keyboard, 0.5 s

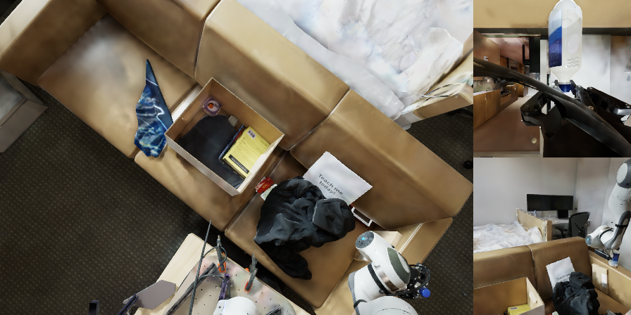R 660 1100 -391, 74 33 -59, 63 -1 78, 30. Camera 1505, 0 100 7, 100 0 0

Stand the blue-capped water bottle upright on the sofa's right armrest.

> a5 r11 s3 q1 j1 x30
